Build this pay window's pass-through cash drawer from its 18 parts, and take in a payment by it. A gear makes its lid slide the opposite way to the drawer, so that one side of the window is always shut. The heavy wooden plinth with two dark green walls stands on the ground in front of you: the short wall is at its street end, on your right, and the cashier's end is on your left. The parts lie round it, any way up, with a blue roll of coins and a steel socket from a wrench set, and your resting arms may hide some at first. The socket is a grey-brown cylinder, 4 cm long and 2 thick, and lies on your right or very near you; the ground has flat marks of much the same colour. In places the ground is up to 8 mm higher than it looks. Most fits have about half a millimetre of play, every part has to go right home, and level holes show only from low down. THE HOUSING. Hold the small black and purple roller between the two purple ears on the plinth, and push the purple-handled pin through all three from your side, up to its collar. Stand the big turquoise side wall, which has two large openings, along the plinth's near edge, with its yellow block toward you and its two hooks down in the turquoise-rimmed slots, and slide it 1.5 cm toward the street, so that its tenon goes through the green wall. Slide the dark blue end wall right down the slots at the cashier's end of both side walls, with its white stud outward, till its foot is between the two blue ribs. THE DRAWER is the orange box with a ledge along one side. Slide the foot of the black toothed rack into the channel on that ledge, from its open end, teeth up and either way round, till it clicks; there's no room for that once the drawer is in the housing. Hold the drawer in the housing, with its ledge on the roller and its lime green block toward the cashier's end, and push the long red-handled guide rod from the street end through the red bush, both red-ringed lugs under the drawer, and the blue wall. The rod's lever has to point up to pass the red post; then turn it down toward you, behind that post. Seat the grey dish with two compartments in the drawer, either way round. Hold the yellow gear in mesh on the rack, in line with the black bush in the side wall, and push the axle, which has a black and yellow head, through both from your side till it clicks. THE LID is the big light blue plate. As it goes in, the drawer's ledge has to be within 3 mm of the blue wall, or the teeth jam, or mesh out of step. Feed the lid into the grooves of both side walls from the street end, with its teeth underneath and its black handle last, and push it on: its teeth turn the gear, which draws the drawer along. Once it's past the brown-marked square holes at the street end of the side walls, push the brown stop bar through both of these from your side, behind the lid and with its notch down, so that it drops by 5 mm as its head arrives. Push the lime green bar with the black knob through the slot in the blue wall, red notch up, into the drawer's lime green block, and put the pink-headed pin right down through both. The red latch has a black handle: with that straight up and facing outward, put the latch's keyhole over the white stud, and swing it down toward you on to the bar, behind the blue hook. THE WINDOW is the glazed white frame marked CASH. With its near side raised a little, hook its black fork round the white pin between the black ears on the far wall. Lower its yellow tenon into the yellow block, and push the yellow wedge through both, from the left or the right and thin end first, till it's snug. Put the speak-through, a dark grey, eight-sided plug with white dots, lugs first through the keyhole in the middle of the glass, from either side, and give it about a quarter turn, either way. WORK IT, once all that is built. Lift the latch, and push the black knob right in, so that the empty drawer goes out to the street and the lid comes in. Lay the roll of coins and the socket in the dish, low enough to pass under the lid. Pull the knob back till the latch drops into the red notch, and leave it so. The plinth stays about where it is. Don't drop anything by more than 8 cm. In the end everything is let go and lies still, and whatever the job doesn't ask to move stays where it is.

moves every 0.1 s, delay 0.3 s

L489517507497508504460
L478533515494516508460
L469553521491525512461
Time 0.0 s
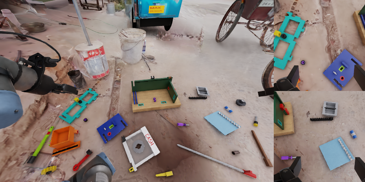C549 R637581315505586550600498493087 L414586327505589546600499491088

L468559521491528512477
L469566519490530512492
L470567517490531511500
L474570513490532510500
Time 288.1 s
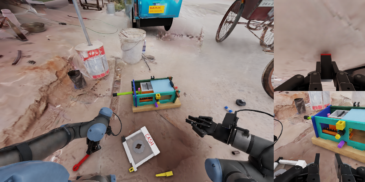C549 R565623309434538564574517566027 L415681278457572446576496435019

hold
L501476502
L501451504500500499490
L511440525502500492490
L521447542503500484490
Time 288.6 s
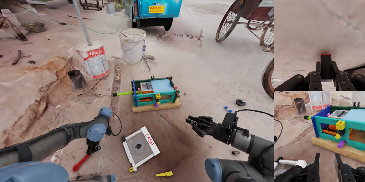C549 R565623309434538564574517566027 L415680278457572446576496435019

L532458558505500478490
L535464559505501476490
L537473563507503475490
L537478565508504475490
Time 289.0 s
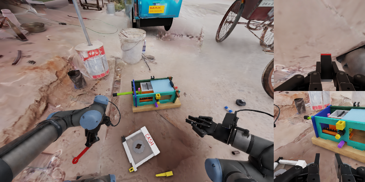C549 R565623309434538564574517566027 L420661288467579448575488435019

L537478566509504476490
L537476566509505477490
L535473565510506477490
L534471564511506478490
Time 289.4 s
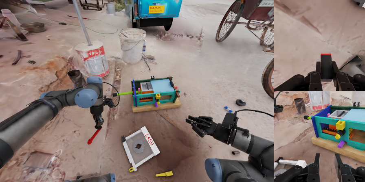C549 R565623309434538564574517566027 L434650312492590457566472430019

L533468564512506478490
L533466563513506479490
L531463563514507480490
L530461561515508481490
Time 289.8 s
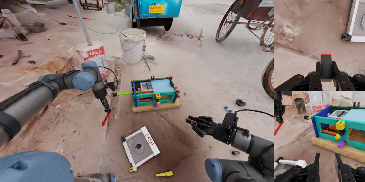C549 R565623309434538564574517566027 L447640336517594469551465422019

L528458560516508481490
L527456559516508481490
L527459561517508481490
L527465563519509481490
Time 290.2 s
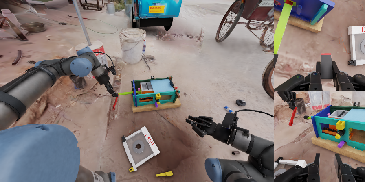C549 R565623309434538564574517566027 L458626360539591484535470411019

L526500559518508483490
L524530554517507485490
L520546539513505489490
L517540528510505491490
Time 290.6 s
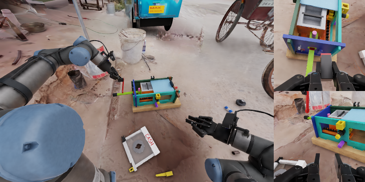C549 R565623309434538564574517566027 L468612382559581499519485403019

L509523512505503496490
L504511504
hold
hold
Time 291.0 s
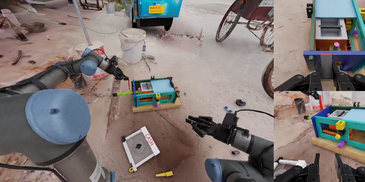C549 R565623309434538564574517566027 L475625396570571508512499401019

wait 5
L504499500
L507499501501499499490
L506499501
L503500501
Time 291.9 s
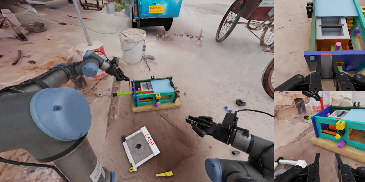C549 R565623309434538564574517566027 L476627397570571508511500401019

hold
hold
hold
hold
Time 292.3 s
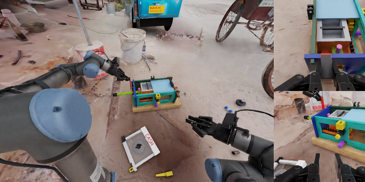C549 R565623309434538564574517566027 L477627397570570509512501401019

L501500500
L502500500
L504500500
L504500501
L504500501
L504501501
L504500500
L504500500
